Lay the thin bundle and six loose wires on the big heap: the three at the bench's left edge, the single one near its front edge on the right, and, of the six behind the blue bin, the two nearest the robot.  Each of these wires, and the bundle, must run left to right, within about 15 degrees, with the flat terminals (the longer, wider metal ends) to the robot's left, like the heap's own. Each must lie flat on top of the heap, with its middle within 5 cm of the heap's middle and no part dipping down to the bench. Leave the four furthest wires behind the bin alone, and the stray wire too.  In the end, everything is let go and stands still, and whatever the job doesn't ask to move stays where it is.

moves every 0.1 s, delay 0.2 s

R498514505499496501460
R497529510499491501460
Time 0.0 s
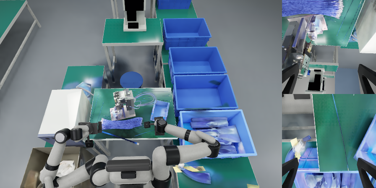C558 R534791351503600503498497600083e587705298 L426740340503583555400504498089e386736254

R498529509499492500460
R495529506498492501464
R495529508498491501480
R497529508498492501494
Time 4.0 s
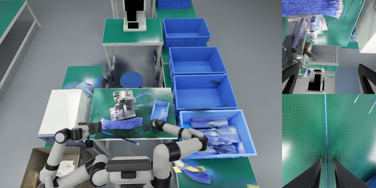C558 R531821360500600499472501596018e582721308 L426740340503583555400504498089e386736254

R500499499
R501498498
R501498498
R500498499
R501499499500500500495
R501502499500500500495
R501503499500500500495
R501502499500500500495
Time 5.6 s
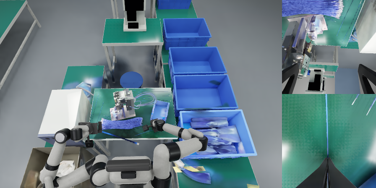C558 R531822361500600500472500596001e582720307 L426740340503583555400504498089e386736254

R501501498
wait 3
R500495500
R500490500
R502478490
R506467481
R508476486
R508491496
R505500499
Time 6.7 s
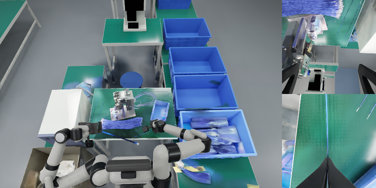C558 R531813356499600501470498595001e584716305 L426740340503583555400504498089e386736254

R501500498
hold
R501500498
hold
hold
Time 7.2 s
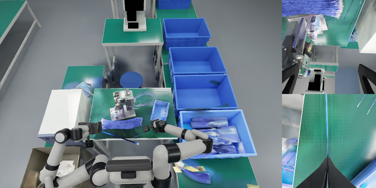C558 R531813356499600501471499596000e585714304 L426740340503583555400504498089e386736254

hold
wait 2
R490492493500493497500
R479485485500486495500
R479486491502488497500
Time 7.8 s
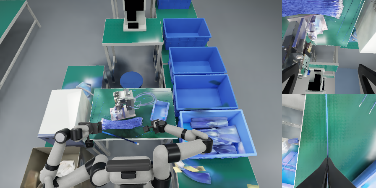C558 R532813354502600499470502595000e584713304 L426740340503583555400504498089e386736254

R477484494503487497500
R479484489502485494500
R480487490501488497500
R477486494503487498500
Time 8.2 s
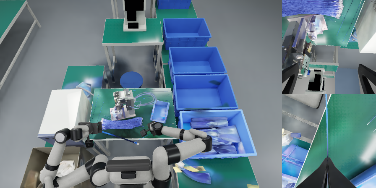C558 R523807347509600500450504587000e582710306 L426740340503583555400504498089e386736254

R479487491503483495500
R474487486502480495500
R472486491502479496500
R477489494502479496500
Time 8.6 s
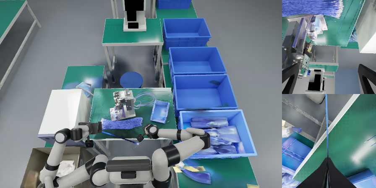C558 R517803343514599504436506577000e579708308 L426740340503583555400504498089e386736254

R477491494502479496500e485487513
R479493494501479496500e484487513
R479493496501479497500
R483495498502480496500
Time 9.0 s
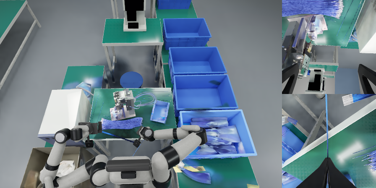C558 R509800338518598509418510556000e574704313 L426740340503583555400504498089e386736254

R483498496502480496500
R483498497502480496500
R484498498502479496500
R485499498502479496500
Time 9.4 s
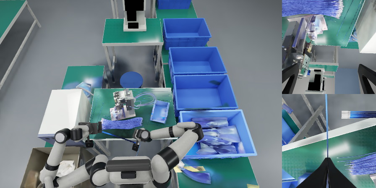C558 R503799337520597516406514532000e569702317 L426740340503583555400504498089e386736254

R485499498501480496500
R484499499502480497500e483491510
R484500500502479497500e482491510
R483500502502479497500
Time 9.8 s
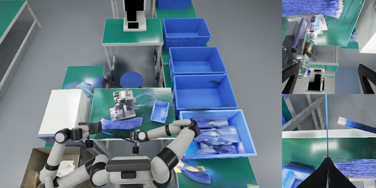C558 R498799336521595523402520507000e564700320 L426740340503583555400504498089e386736254

R483499503502479497500
R483500503502479498500
R483500504501479498500
R484501506501479497500
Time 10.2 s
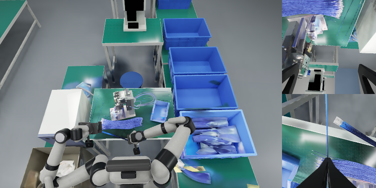C558 R493799336518594530405524480000e558698323 L426740340503583555400504498089e386736254

R483500508501479497500
R482500509501479497500
R481499511501480498500
R481500513501480498500
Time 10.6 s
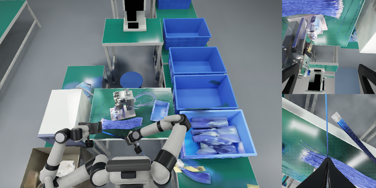C558 R488800338514593534416530455000e552696326 L426740340503583555400504498089e386736254

R481500514501479497500
R481500516500479496500
R480500518500480496500
R481500521500480496500
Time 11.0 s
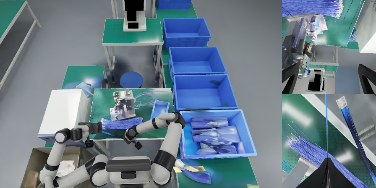C558 R483801344509592538433534434000e544695329 L426740340503583555400504498089e386736254

R481501521500480495500
R481501524501480495500
R480501525501480494500
R480502525500480494500
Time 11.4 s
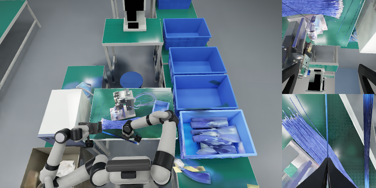C558 R477802353505591541455538419000e535696331 L426740340503583555400504498089e386736254

R480503525501480494500
R480505524501480495500
R481508522501481494500
R488507511500489496500
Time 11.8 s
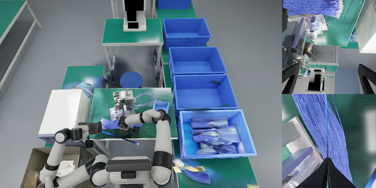C558 R470802366501590545482544412000e526697332 L426740340503583555400504498089e386736254

R491510507500491497500
R491512509500489497500
R491511511501490497500
R492512504500494499500
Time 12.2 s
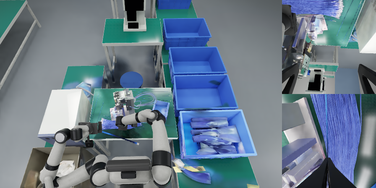C558 R466806373499588547500547412000e520700332 L426740340503583555400504498089e386736254

R494513499499497500500
R497513497
R497510498
R496509498
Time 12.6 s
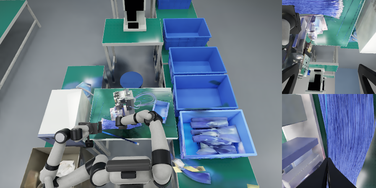C558 R465809374499588547503547412000e517703333 L426740340503583555400504498089e386736254

R497509497
R498509497
R497508497
R497507497
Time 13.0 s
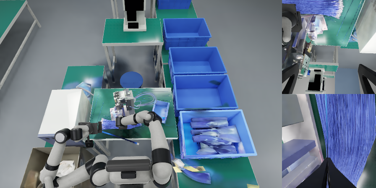C558 R465812375499588547503547412000e517705333 L426740340503583555400504498089e386736254

R497505497
R497503497
R498502497
R497502497
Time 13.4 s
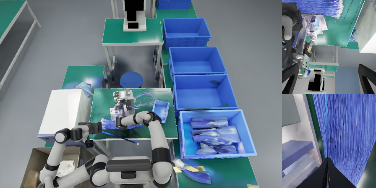C558 R465813375498588547503547412000e516706333 L426740340503583555400504498089e386736254

R498502497
R498502497
R498502497
R499501498
hold
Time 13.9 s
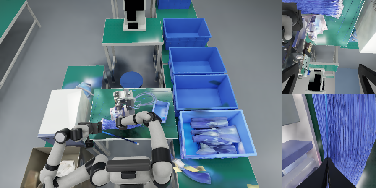C558 R465813374498588547504547412000e516706333 L426740340503583555400504498089e386736254

hold
hold
R500500500500499500512 L492512505499495496460
R500500500500500500512 L484524509498490492460
R501500501500500500509 L484525508498490492460
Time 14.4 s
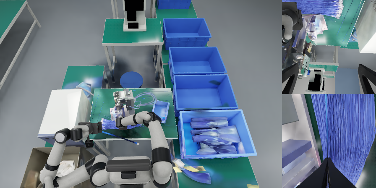C558 R464813374498589546504546412002e516706333 L425741341502583556400505497075e386737253

R501489494500502500500 L486524507499490492466
R502480487499504500500 L484527509499489490482
R501478488500504500500 L485525507498491491494
R508483496500509501500 L485524507499491491500
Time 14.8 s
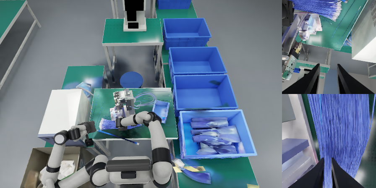C558 R463810369498590544503544410011e518705333 L417753345504584555404517480019e389743249

R513489495498514501500 L483526510500489490500e511525495
R511492495498512501500 L483525508500489492500e512527496
R509493495499512502500 L484519510502490492500
R511494494498514502500 L482521513503489491500
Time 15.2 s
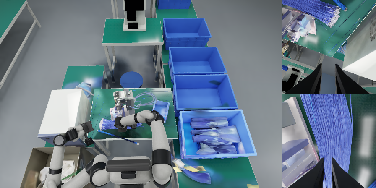C558 R466807367502590543490543410011e520702333 L411764347507584553410528468019e392749246

R510494495498513502500 L485523510501490492500
R510495495498513502500 L484522511501488492500
R510495494498515503500 L485526513501487490500e514523501
R508495497499512502500 L487521509501490492500e515524503
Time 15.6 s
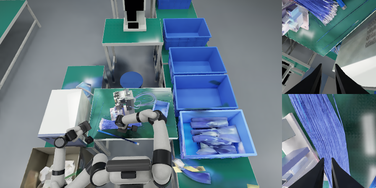C558 R470805364508592538473539412011e524701333 L406771352507582557418537457019e396756245

R509495497499513503500 L488516513502489492500
R509495495499517504500 L486521518502486491500
R508496497499512502500 L491518512501490493500
R508495498500512502500 L493516512501489493500
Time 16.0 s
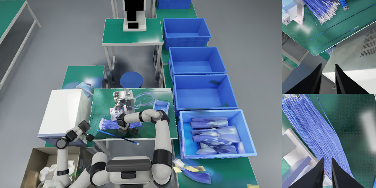C558 R473804360511593534454535418011e528700333 L401782357508581559431547445019e400763246

R509494495500516504500 L494519518501486491500e512517509
R512495493499519505500 L496526521500484490500e514520511
R514495495499520504500 L496521523500483490500
R514495495500520504500 L499519524500483490500
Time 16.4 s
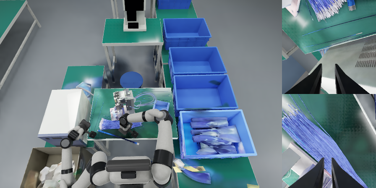C558 R476804358513595529437531429011e533699332 L399791363507580560448554434019e403768248

R513495495500520504500 L503518524499483490500
R514496495500520504500 L507516524499483490500
R515497496500520503500 L509514525499483490500
R516498495499519503500 L510512524499483490500
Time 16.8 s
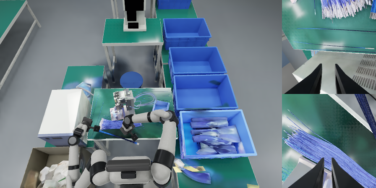C558 R480802355514596525418526449011e540698331 L400799372504580560473559424019e407773254

R516499494499519503500 L510511524499483491500
R517499494499520503500 L509509522498483492500
R516499494499520503500 L509508520497483491500
R517500494499520503500 L508506517497483491500
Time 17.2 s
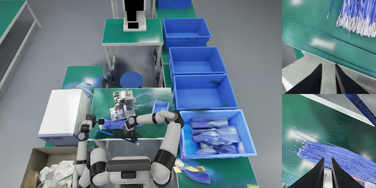C558 R485801354515597521406521472011e547697329 L405805381500581559500559419019e413778261

R517501494498520502500 L508506516497483492500
R517501494498520502500 L507505513496483492500
R516501495499520503500 L506504512496483492500
R517501494499520503500 L505502511495483492500
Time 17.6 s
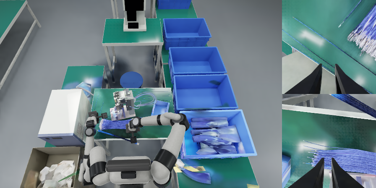C558 R491800352516598515401516499011e554697326 L408808387495584554526553419019e419781270

R518502494498520503500 L506502509495483491500
R517502495498520503500 L505500507495484491500
R517502496498520503500 L505499506495484491500
R516501496498519503500 L504499505494484491500
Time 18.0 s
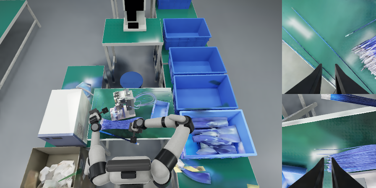C558 R498801351515598509405512529011e560698323 L409810390493589545553542426019e426783280

R515501497499519504500 L504498504494485490500
R515502497499520504500 L504497504495485490500
R515501498499520504500 L504498503495485490500
R515501499499520504500 L506499503496485489500e501492520
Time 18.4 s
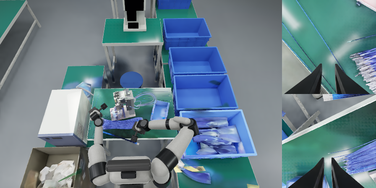C558 R504802349513599503416509553011e566699319 L409810391496593536573528438019e430782289

R515501499499520505500 L505498504496484489500e498491520
R516502499499520505500 L503498504496485490500
R517502499499520504500 L501498504497485491500
R516501500500520504500 L504501505499484490500
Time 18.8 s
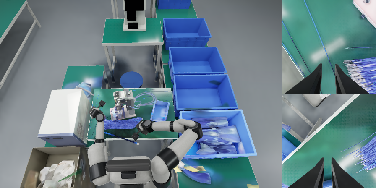C558 R510802349507600500433505574011e571700315 L410810391502595531588513455019e431779296

R515501500500519505500 L502502505499483489500
R516501499500519505500 L501512509500483491500e509492517
R516502499500519504500 L500518513500485495500
R511501499500512503500 L503515510500489497500
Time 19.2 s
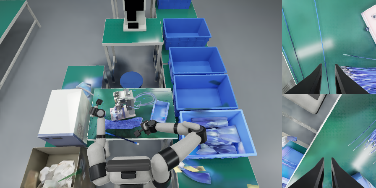C558 R516803349501600499454501589011e576702311 L410813394506595531597502477019e435777302

R510501499501513503500 L506506505500496497500
R513501500501517504500 L500498503
R516502499501518503500 L498497502
R515502499501516502500 L499498501
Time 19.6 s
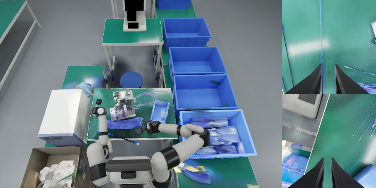C558 R520803350496600501473498596011e579703308 L411817395506595530599499483019e438776305

R510501499501512503500 L499498501
R506500499501507502500
R507501499500506501500
R505500500500507501500
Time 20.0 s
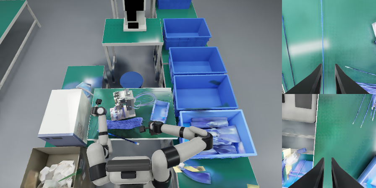C558 R524804349494600503487496599011e582704305 L411817395506595530599499483019e438775305

R506500500501508501500
R506500499501508502500 Le506501501
R507501499501507502500 Le506501501
R507500500500506501500
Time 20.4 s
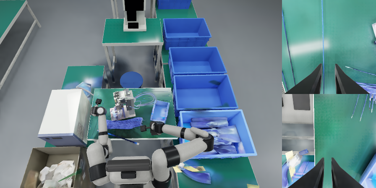C558 R526804349492600505496495600011e583705303 L411816396506595531599499484019e438775306

R504500500500504500500 L502502500
hold
hold
hold
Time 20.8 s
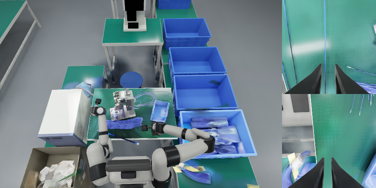C558 R527804349492600505500495600011e584705302 L411816396506595531599499484019e439775306

hold
hold
hold
hold
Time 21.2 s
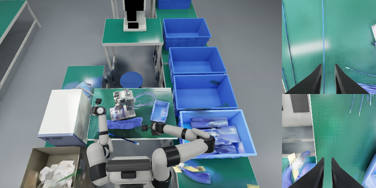C558 R527804349492600505501495600011e584705302 L411816396506595531599499483019e439775306

L499501500
L497503500
L497505499
L496506499
L497507499
L497508498
L498507499
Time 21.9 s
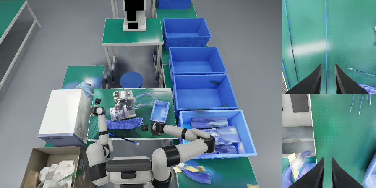C558 R527804349492600505501495600011e584705302 L409817396506595532599499483019e440775306

L499508498
L500508498
L500507499
L500508499
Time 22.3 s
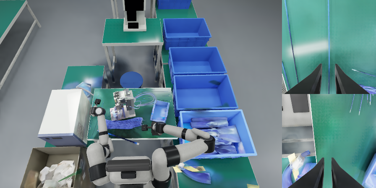C558 R527804349492600505501495600011e584705302 L409819396506595532599499483019e440775306

L500508499
L500508499
L500509498
L500507498
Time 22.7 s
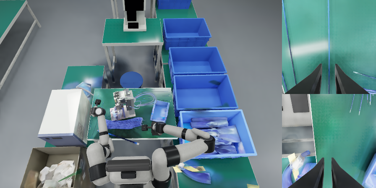C558 R527804349492600505501495600011e584705302 L409821396506595532599499483019e441776306

L501504498
L500504498
L500504498
L500504498
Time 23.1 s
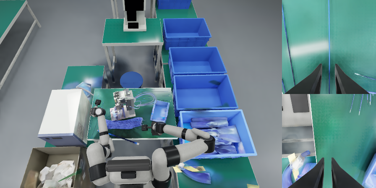C558 R527804349492600505501495600011e584705302 L409821397506595532599499483019e442776306

L500504498
L500500500
hold
L500500499
L500499499
hold
L501499499500500500495
L501500500500500500495
L501501499500500500495
L501501500500500500495
